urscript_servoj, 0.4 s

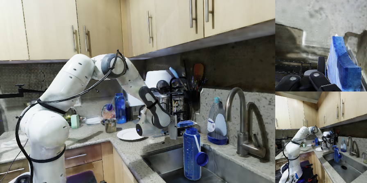R joints 18 39 -3 -106 -165 132 73, 781 181 90, 99 8 -14, -13 -15 -98, 53. Camera 35 -666 460, 45 89 -12, 89 -46 -6
servoj([0.3155, 0.6768, -0.0480, -1.8533, -2.8827, 2.3010, 1.2656])
rq_move(97)

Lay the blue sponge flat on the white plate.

rq_move(255)
